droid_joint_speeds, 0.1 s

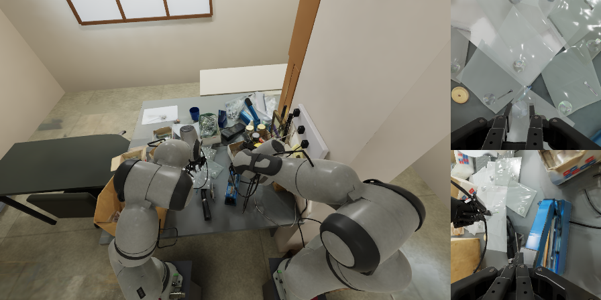R joints 36 -13 -9 -150 47 157 -8, 444 -53 222, 24 46 -85, -7 -87 -49, 0. L joints -50 25 38 -120 -23 136 -28, 558 171 94, -2 -1 -100, 49 -87 0, 26. Camera -114 -21 1082, 64 1 -77, -2 -100 -3

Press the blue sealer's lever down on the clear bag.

[0.00, 0.00, 0.00, 0.00, 0.00, 0.00, 0.00, 1.00, -0.32, -0.16, 0.16, -0.26, 0.02, 0.12, -0.84, 1.00]
